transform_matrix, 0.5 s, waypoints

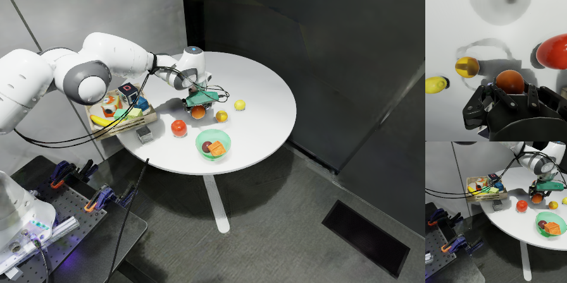R 757 -154 43, 5 2 -100, -69 72 -2, 69. Camera 23 -665 853, 57 33 -75, 50 -86 0
matrix: -0.718 -0.695 0.049 0.757 -0.694 0.719 0.025 -0.154 -0.052 -0.016 -0.998 0.043; gripper: 0.069

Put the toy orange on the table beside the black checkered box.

matrix: -0.727 -0.685 0.051 0.765 -0.686 0.728 -0.013 -0.154 -0.029 -0.044 -0.999 0.028; gripper: 0.029
